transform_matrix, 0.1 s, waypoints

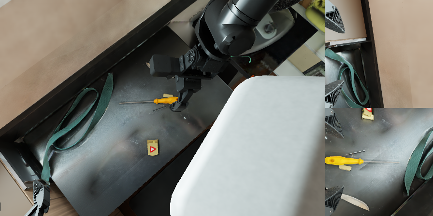R 340 -121 81, 21 31 -93, 80 -60 -2, 92. L 373 350 223, 78 -18 -60, -23 -97 0, 92. Camera 166 58 877, 18 -16 -97, -66 -75 0
right matrix: 0.561 0.800 0.213 0.340 0.738 -0.599 0.310 -0.121 0.376 -0.017 -0.927 0.081; gripper: 0.092
left matrix: 0.579 -0.231 0.782 0.373 -0.140 -0.973 -0.184 0.350 0.803 -0.003 -0.596 0.223; gripper: 0.092

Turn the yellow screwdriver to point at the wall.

right matrix: 0.566 0.798 0.208 0.337 0.744 -0.603 0.288 -0.115 0.355 -0.008 -0.935 0.068
